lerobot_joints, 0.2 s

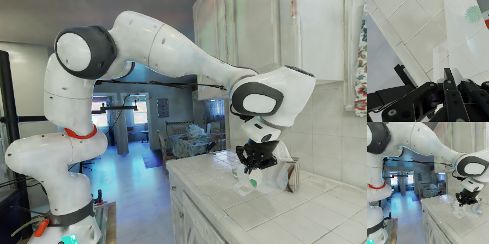R joints -62 27 33 -97 14 107 98, 557 -243 166, 6 50 -86, 72 -62 -31, 6. Camera 141 -602 388, 44 90 -7, 89 -44 -7
{"j1.pos": -62.0, "j2.pos": 27.1, "j3.pos": 32.9, "j4.pos": -97.2, "j5.pos": 14.1, "j6.pos": 107.5, "j7.pos": 98.4, "grip.pos": 7}

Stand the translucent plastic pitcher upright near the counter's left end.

{"j1.pos": -61.9, "j2.pos": 27.6, "j3.pos": 33.2, "j4.pos": -96.5, "j5.pos": 14.1, "j6.pos": 107.2, "j7.pos": 98.5, "grip.pos": 0}
